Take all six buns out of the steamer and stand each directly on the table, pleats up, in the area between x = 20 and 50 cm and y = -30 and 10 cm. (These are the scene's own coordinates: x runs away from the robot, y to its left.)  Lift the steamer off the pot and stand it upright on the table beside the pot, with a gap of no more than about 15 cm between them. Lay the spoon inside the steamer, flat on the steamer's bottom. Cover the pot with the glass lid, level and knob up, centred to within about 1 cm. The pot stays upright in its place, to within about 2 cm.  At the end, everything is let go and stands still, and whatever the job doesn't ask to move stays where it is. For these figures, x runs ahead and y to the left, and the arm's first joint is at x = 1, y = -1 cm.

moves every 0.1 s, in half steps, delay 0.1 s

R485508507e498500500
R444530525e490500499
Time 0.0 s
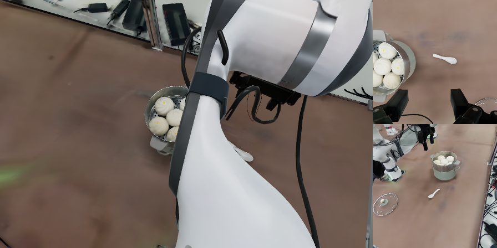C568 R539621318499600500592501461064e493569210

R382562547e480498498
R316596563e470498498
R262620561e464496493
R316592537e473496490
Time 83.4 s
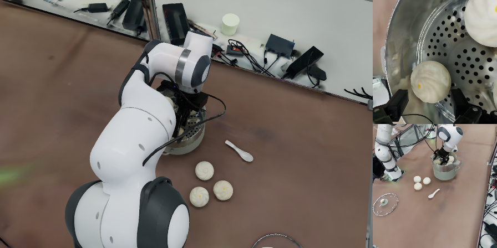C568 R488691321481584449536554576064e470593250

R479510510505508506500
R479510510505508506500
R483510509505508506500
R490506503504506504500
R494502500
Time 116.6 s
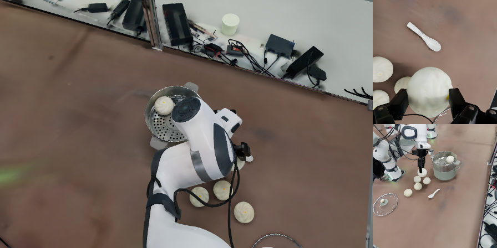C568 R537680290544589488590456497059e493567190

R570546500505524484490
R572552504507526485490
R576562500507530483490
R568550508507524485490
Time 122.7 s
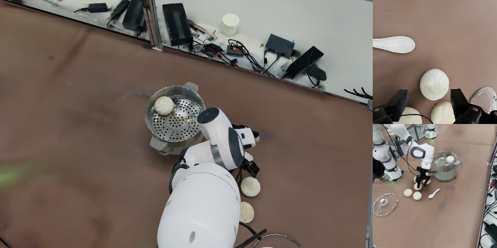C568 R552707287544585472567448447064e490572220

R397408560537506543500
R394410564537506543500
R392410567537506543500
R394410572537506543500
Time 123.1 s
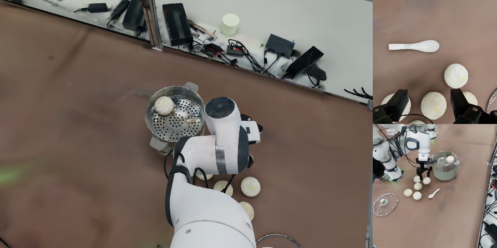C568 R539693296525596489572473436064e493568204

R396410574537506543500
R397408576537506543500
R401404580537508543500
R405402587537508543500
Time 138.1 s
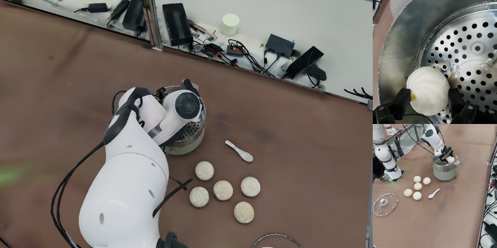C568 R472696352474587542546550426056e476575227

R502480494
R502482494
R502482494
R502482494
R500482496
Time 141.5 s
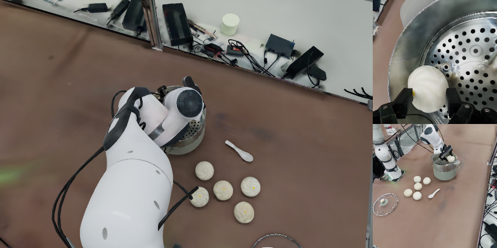C568 R474690352474587542547549427051e478573222

R529348418502498506490
R519384419503498506490
R522388401503498508490
R527418394502496506490
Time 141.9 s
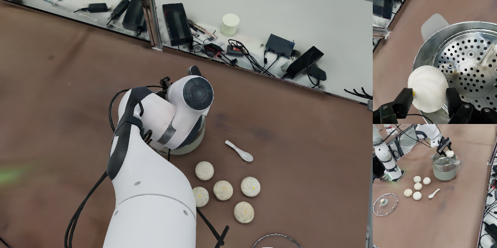C568 R478672348474586543547550427051e486569210

R535436389
R539446387502496504490
R530460402
R528474400
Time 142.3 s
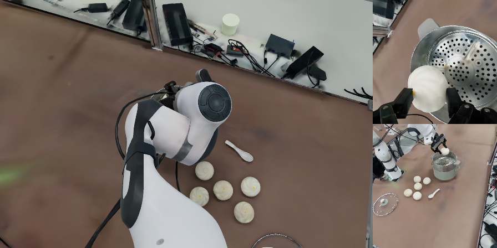C568 R484662337472586543547551428051e494567195

R529486396504498502490
R533494388504498502490
R526494400
R524500398504496502490
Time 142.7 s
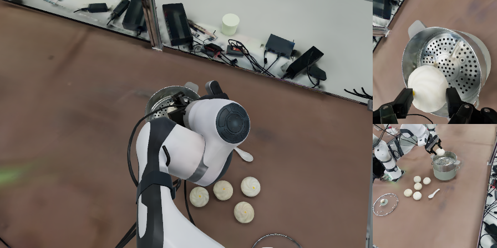C568 R490661326471585543546552428051e499568184

R525504396504494502490
R529512390506492500490
R524512404506492500490
R526516402506492500490
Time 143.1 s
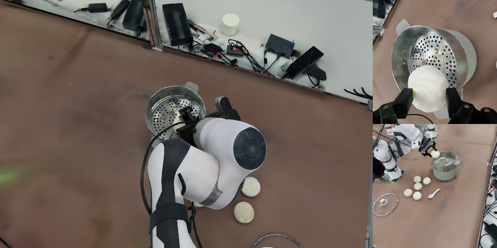C568 R495662315470585543546553428050e501570173

R526522400506492500490
R529528396506492500490
R521522409508494501490
R519524409508494501490e509552394
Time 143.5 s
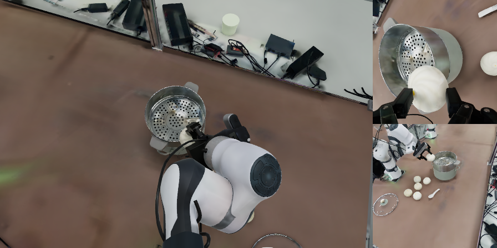C568 R501666304468585543547553429050e502573163

R520528407508494501490
R522534401508492503490
R515528415510494503490
R513530417510494501490
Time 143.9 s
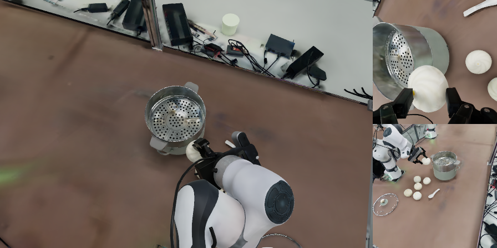C568 R506672294468584543547554430050e502577154

R513532417510494501490
R515540411510492501490
R510532425510492501490
R508534424510494501490
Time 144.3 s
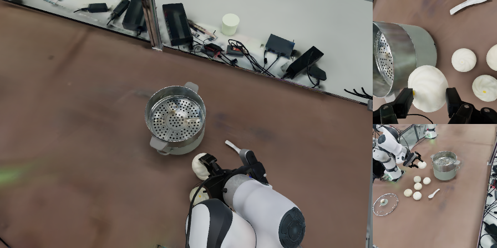C568 R512678283466584543547555431050e500581147

R506536426510494501490
R511544421510494501490
R505536434510494501490
R503538434510494501490
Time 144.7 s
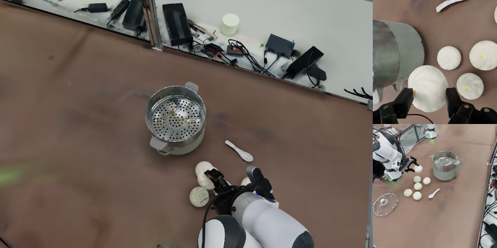C568 R517685273465583543548556432050e496584142

R503540436512494499490
R506548432512492499490
R501538444512494501490
R501542444510494501490
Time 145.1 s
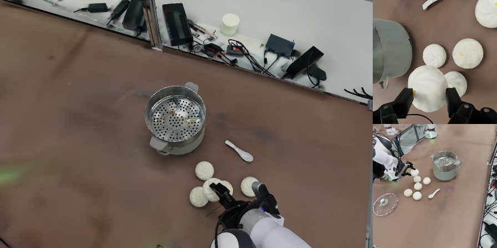C568 R521692264464582544548557433050e493586139

R503546444510494499490
R505556440508494499490
R502552450506494498490
R500558450506494498490
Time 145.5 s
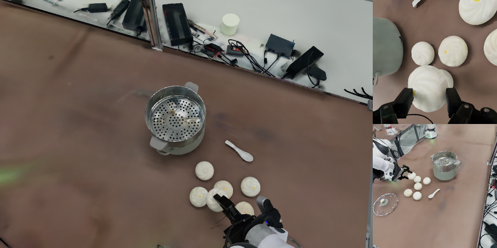C568 R525699256462580546548560436050e491588136

R502566448504494498490
R507578442504494498490
R506568452502494496490
R509576459502494496490
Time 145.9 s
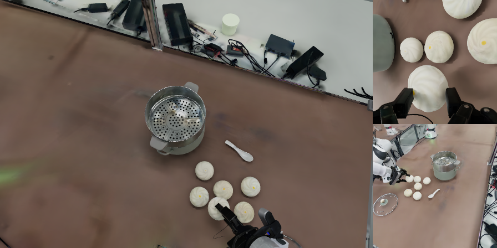C568 R527707248460578548548562438050e492589136

R511582465500494496490
R508576475500494496490
R497572492498492494490
R485566509498492494490
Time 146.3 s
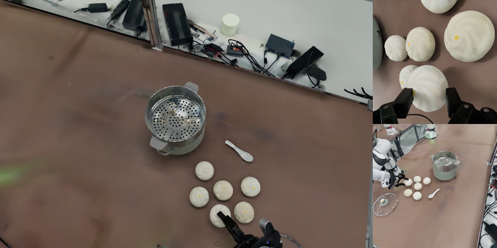C568 R529717242460577549547564439050e498586139

R478554518498492494490
R474546522500494496490
R476532518500494496490
R481522514
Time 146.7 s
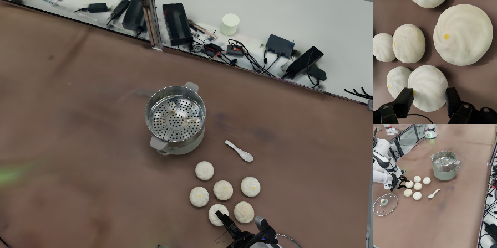C568 R528725243460579547549562439050e508586144

R483512511502496498515
R485506509504498498515
R485504509504498498515
R485502509504498498512
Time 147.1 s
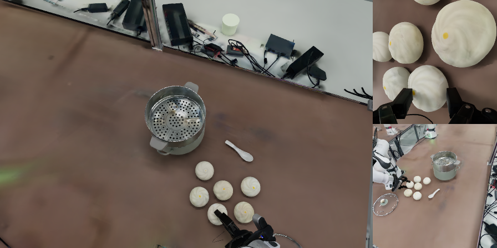C568 R528727244460579546549561438057e512586146

R485502511
R485502511
R485500509
R485500507
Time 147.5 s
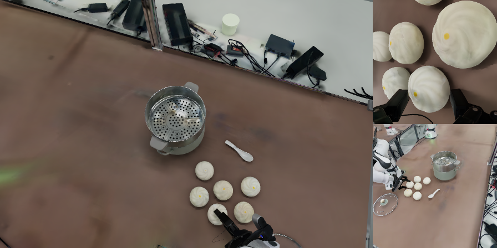C568 R527727244460579546551561439064e512586146

R492498503
R496498502
hold
hold
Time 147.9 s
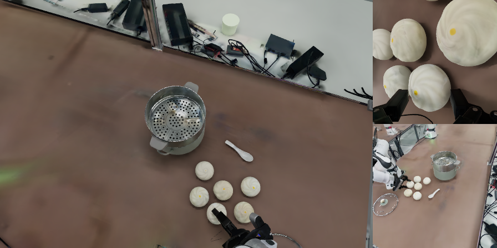C568 R526728245460579547551562440064e512586146

R511470491
R520442480
R510408503498502498500
R497386532494504496500e382510446
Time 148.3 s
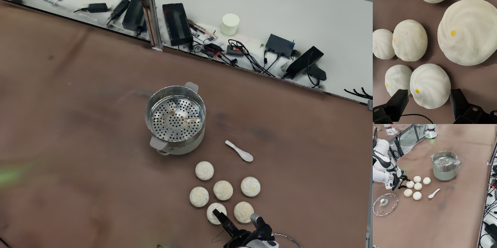C568 R527725243460579546552561440064e508585145

R476380578491504491500
R455384613487504489500
R439390629485502487500
R429398631481502486500
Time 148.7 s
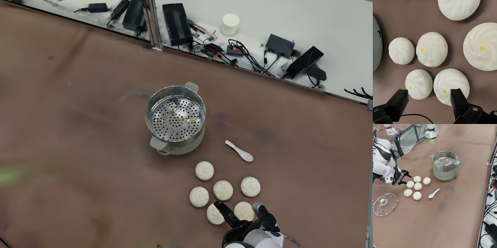C568 R526710253466584541555554436064e497583143

R427404632481500486500
R433404633479502484500
R441402632479502484500
R445404628475502482500
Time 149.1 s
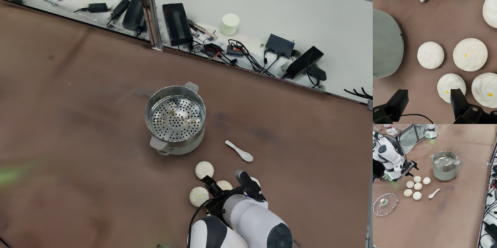C568 R514697272472590534559544432064e500580148

R446410622471502482500
R446414622468502479500
R442414622468502479500
R438414623468502477500
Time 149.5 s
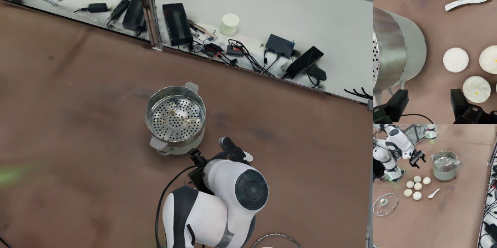C568 R504683289480594526562533429064e502574161

R434412623468502477500
R430410623468502477500
R426408620470502479500
R424406620470504479500
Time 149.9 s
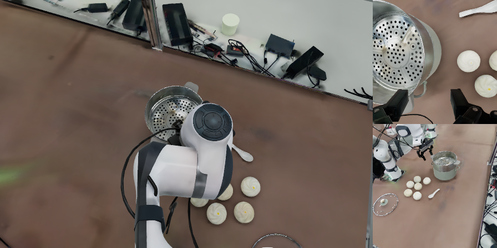C568 R494670305489598515565518426064e497568179

R433418607473504482500
R442428596475506482500
R463452565483506487500
R481470539487506491500
